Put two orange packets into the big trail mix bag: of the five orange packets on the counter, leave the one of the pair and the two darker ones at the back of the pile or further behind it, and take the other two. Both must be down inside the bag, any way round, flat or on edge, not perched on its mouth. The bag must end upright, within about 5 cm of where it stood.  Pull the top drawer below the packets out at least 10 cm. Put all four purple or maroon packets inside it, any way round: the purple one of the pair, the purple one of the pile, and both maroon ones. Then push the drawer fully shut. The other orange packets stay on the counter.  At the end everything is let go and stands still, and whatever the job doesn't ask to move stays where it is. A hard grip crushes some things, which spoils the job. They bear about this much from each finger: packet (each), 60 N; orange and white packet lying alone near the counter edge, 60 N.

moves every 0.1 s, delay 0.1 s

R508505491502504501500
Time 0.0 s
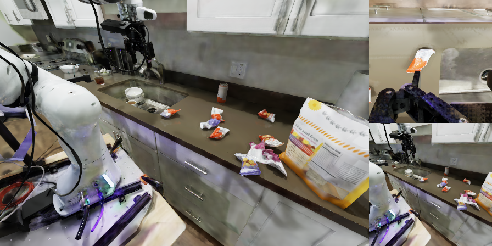C534 R452543423499599514418491556088e392472309

R516510482503508502500
R531519464507515504500
R542525451510521505500
R548531441512524506500
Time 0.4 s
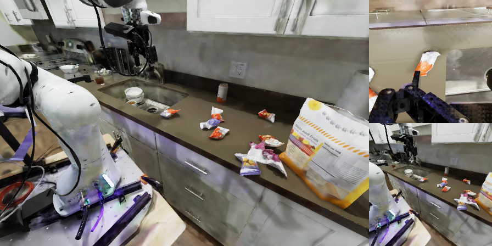C534 R459548416497599517425487565088e390474308

R549534437513525507500
R548536437513525507500
R547538439513525508500
R547540441512525509500
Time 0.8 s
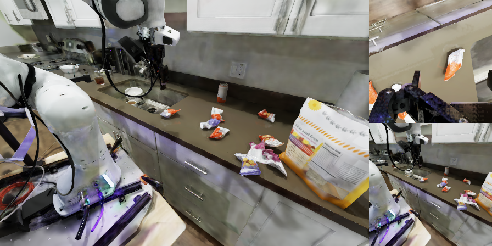C534 R475559397494596529447472580088e385477306

R547541442512525509500
R548544444511525511488
R550547444511526513488
R550551446511527516477
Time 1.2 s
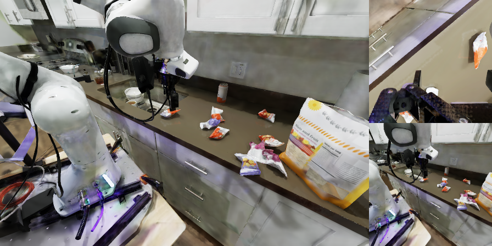C534 R489573378492589544478455587076e390473311

R551555446510527518487
R552557447509526519475
R554558447507525519485
R552556451505521517480
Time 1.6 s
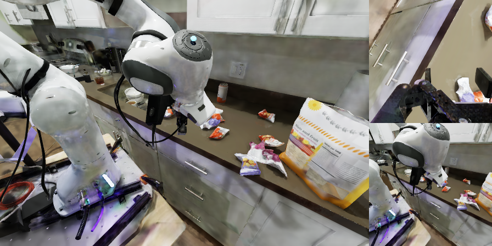C534 R499586365490581558509443582054e407467317

R549553454502517516489
R542550461501513515485
R537547466501511515492
R534552471501511515484
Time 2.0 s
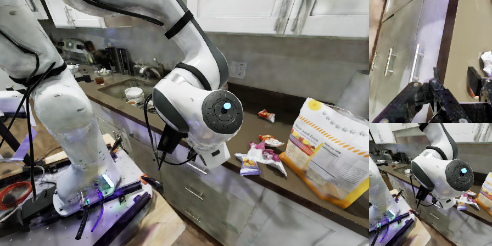C534 R510599354490575565534441573035e435465333

R531558475502511516492
R525571486501507512494
R519583496500503508500
R511580508500499504500
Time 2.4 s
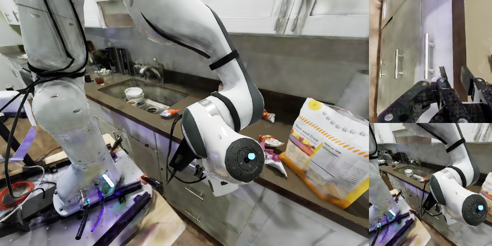C534 R516615350489573568548445568027e460475352

R505572516500498502500
R505552515
R506535512
R509518505
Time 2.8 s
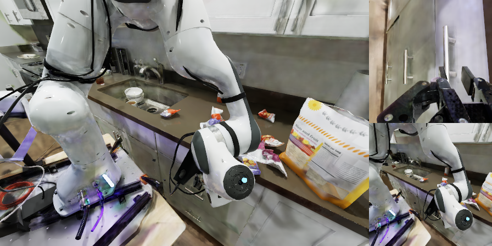C534 R515635355484573566549447570027e475487360

R510506501
R510500499502501498500
R510498499502501498500
R508498500502501498500
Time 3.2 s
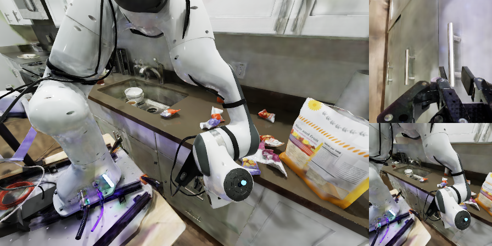C534 R516637355485573566549447570027e477490361

R507499501
R505499501
R503499501
R502499501
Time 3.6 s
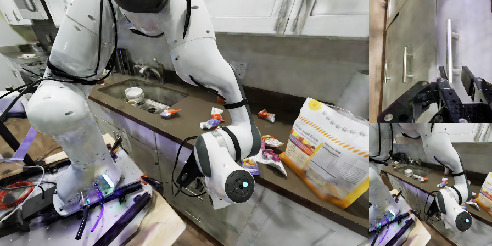C534 R517637355486573567548446569027e478490360

hold
hold
hold
hold
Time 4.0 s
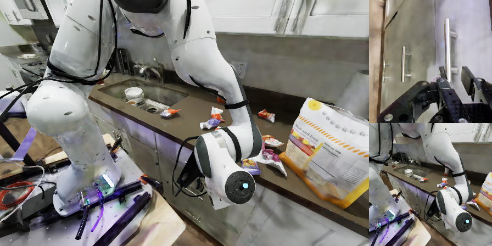C534 R517636355486572567548445569027e478491360

hold
R497511510
R495522519
R492531526
R490538526
R491537520497499500500
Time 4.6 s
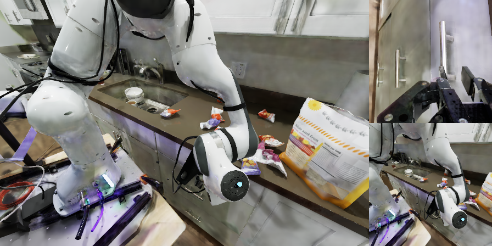C534 R516643364487570570549443566027e480494362

R494533515496499500500
R497527511496500500500
R498524509496500500500
R499517504496499499500
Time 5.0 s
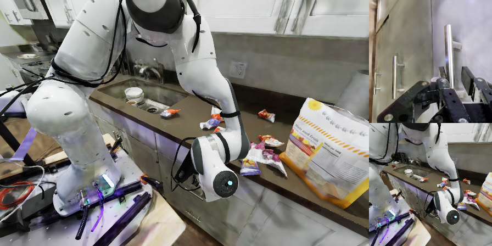C534 R514649369486570570549443566027e482498365

R500513499496499499500
R500508496495499499473
R501506494495500499473
R500505495496500499475
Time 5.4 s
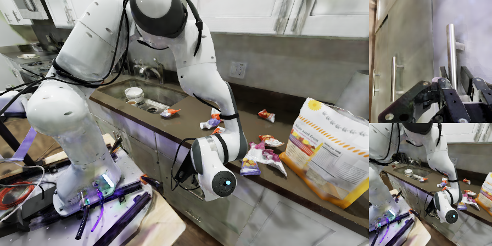C534 R514651370486570570549443566014e483499365

R500505495496500500486
R494505488496499500487
R489505481496499500487
R481505469496499500487
R473505458496499500490
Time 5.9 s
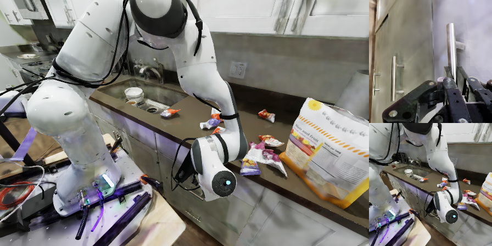C534 R514651370487570570549443566013e483499365

R467505449496499500490
R463505443496499500490
R465505447495499501490
R470505453495499501490
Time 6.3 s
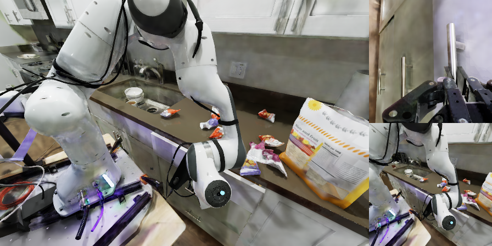C534 R508651361487570571548442566013e484499362

R479505466495499501490
R486505476495499501490
R491505483495499501514
R493505486495499501514
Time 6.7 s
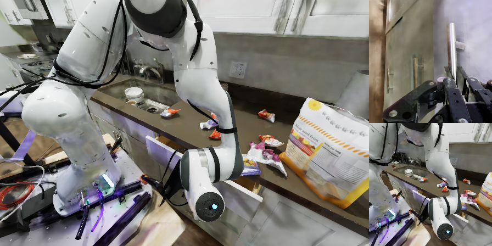C534 R504651356488570570548442566013e485499359

R495495478496499501514
R497484472497499501506
R501465472495491493500
R504449472493483484500
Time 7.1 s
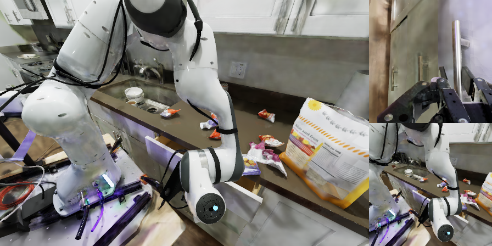C534 R504650350486572568546444569027e482496358

R506434479489472474500
R506423492488464468500
R509425508488458467500
R512430519488454467500
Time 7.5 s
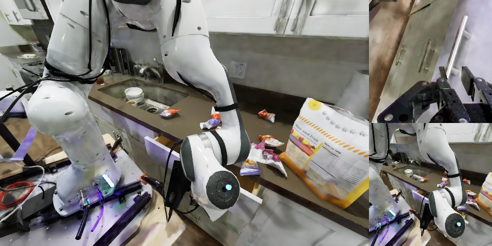C534 R510632341487586549498451587027e467481356

R521446528489452469500
R528459533488450471500
R536475535488451475500
R541488536487451479500
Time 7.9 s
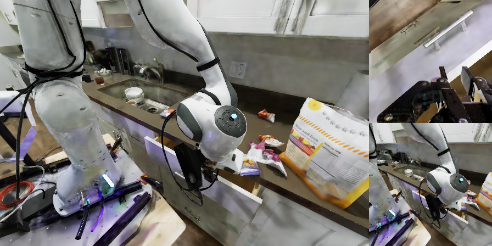C534 R519621348493594533449468580027e453471355

R536496530488460485500
R531500522489468489500
R520502510493480494500
R511503501495488497500
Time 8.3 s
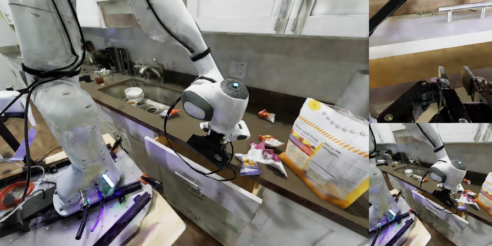C534 R528619358496597522421484559027e451470358

R505503497497494498500
R503501496498496499500
R502500498
R502500499
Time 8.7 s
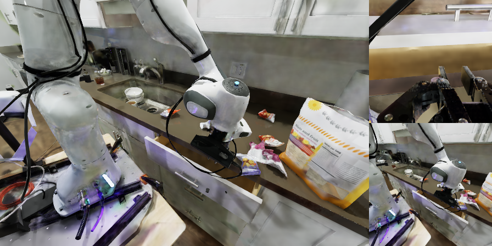C534 R529620357496598520419485556027e452471359

hold
hold
hold
hold
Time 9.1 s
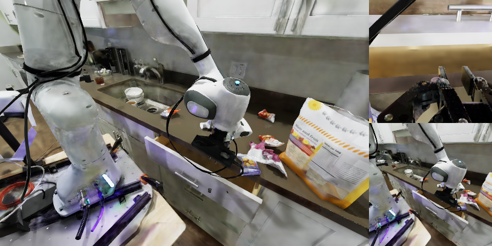C534 R530620357496598519418486555027e453472360

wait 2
R500513500
R500527500
R500540501
R501548500
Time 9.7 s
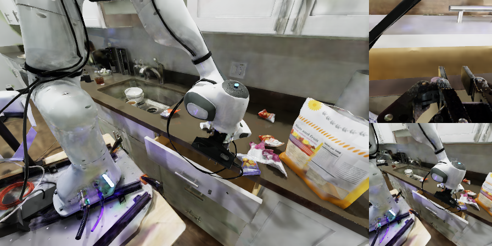C534 R529624357496598520417486554027e455474362

R500544495
R499537492
R496523486
R493511483
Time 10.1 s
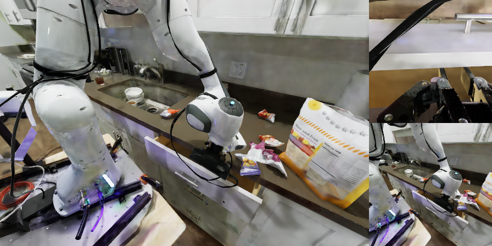C534 R527636355495598518417486554027e463479366

R486503475
R478500465
R469500457
R464499452
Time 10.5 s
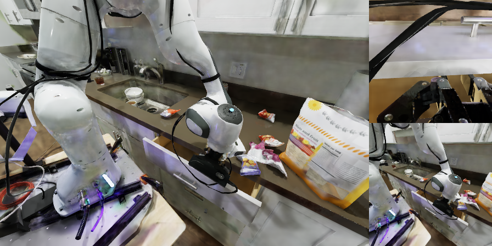C534 R525637350495598519417486554027e465480365

R462497452
R462496455
R468495465
R473494473
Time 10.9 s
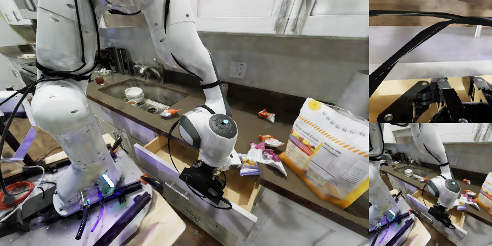C534 R517638336495598518417486554027e465479360

R482493485502502498500
R488493494502502498500
R492493500502502498500
R494493502502502498500
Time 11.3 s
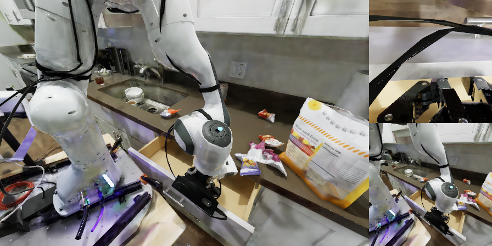C534 R514638332494598518417486554027e465478358

R494493502502502498500
R494493502502502498500
R494493502
R495494501
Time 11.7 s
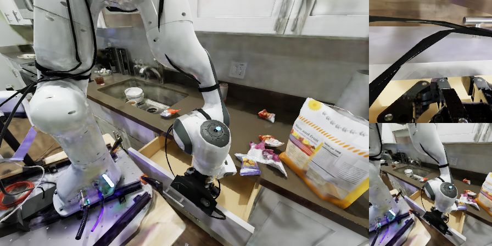C534 R513637333496598519418486555027e464477357

R497496500
R499498499
hold
R501502499
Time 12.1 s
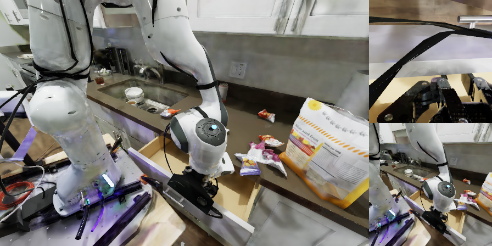C534 R512636333497598520418486555027e462476356

R501502499
R501502499
R501502499
R501502499
R501502499
R501502499
R501502499
R503490502
R505477505
R508461510499499500500
R510447517500499500500
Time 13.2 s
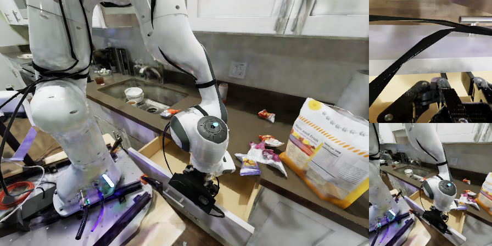C534 R514633332496599517417487554027e459474355

R510442525501497498500
R507442531503495497500
R505444534503492497500
R505446533503491498500
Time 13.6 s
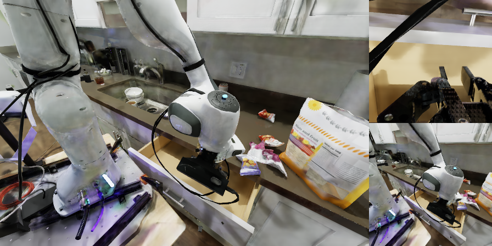C534 R519619335497599512412492547027e447467348

R517443535501487498507
R529440535499483497507
R548445531498481497525
R562451527496481498520
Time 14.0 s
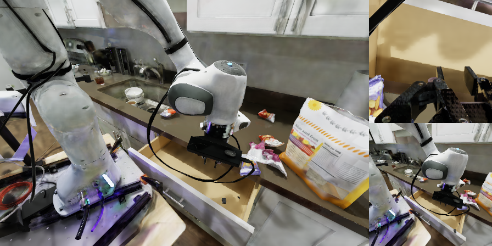C534 R527604344500599510405496531036e438464341

R572464521494481499534
R578475516491480501525
R574486513491481502528
R569493511491483503518
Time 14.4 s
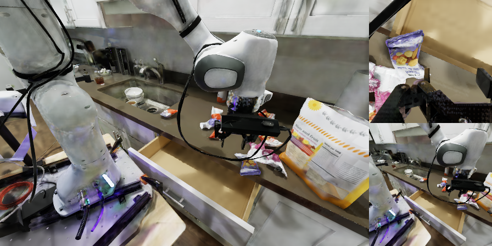C534 R547592349503600507401502512074e443466346

R554499509492487503514
R541500506494490503505
R525501503497494504500
R513500503499497504500
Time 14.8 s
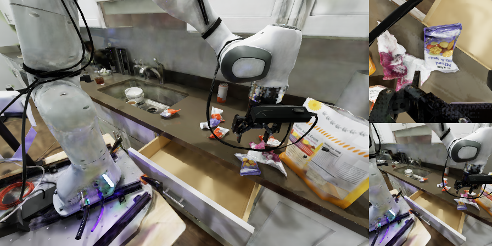C534 R561592351503600499400503500088e452471356

R506499503500499503500
R502498504501500503500
R501498505501500503500
R500498505502501503500
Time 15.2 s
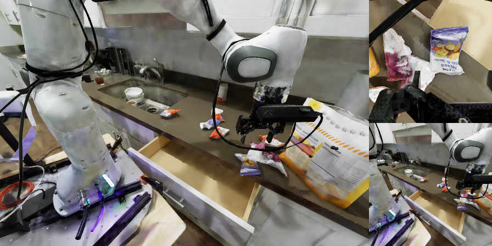C534 R562592350502600499400501499088e455472358

R501499504
R501500503
hold
hold
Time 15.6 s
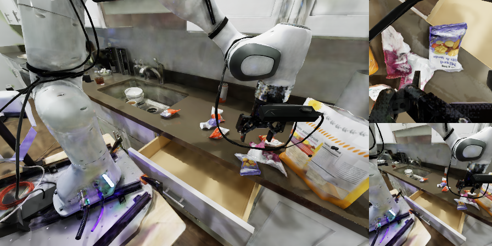C534 R563591351500600500400500500088e455472358

hold
hold
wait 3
R500516500
R500532500
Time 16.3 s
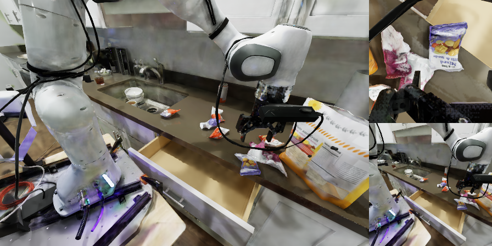C534 R563592352499600501400499500088e457474359

R501549499
R502559498498500499500
R503559497498500498500
R503554497498500498500
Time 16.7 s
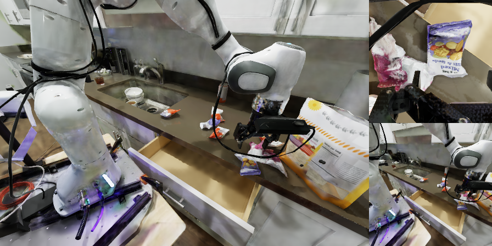C534 R562606352497600501400497501088e462478362

R503544496498499497500
R504535496499499497500
R504521497499499497500
R505510497499499497500
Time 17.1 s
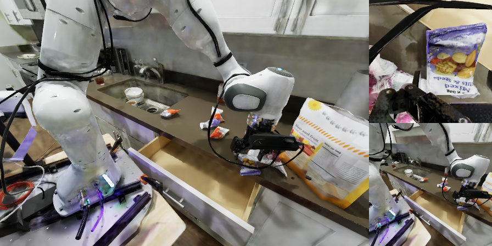C534 R561618352497600500400497502088e468483365

R505502498499499497460
R506498499500499496460
R506498499500499496460
R505499498500499497460
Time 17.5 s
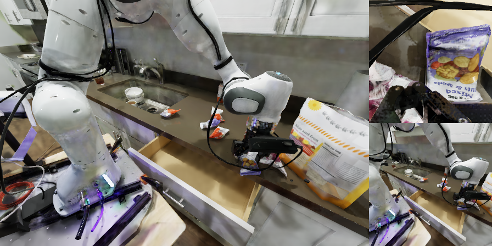C534 R562619352498600500400498502065e469484365

R502497499500499498460
R500495499500499499460
R500496499500499499460
R499496499500500499460
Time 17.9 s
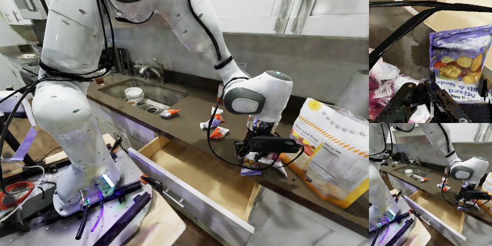C534 R563619352499600500400499501053e469484365

R499496500500500499460
R498496500
R498496500
R498496500
R497496500
R497497500
R496497500
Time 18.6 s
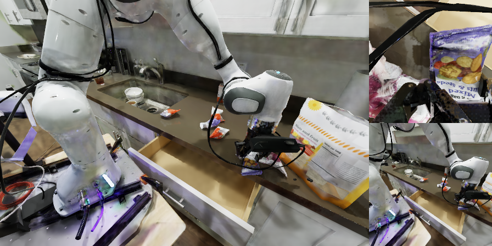C534 R564618352500600500400500501053e469484365

R496498500
R497499500
hold
hold
